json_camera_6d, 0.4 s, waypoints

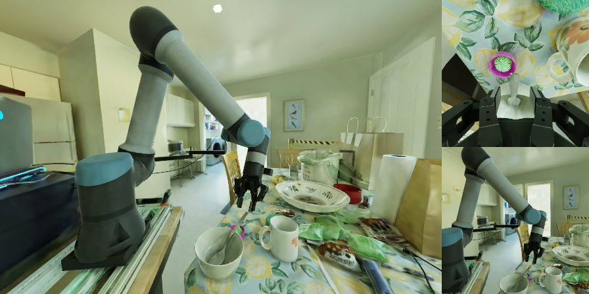R 91 212 506, -26 94 -22, 73 4 -68, 40. Camera 388, -3 -100 -9
{"arm": {"position": [0.091, 0.212, 0.506], "rotation": [0.632, 0.341, 0.696, 0.729, 0.042, -0.683], "gripper": 0.040}}

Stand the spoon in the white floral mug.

{"arm": {"position": [0.090, 0.212, 0.509], "rotation": [0.625, 0.345, 0.700, 0.736, 0.038, -0.676], "gripper": 0.040}}
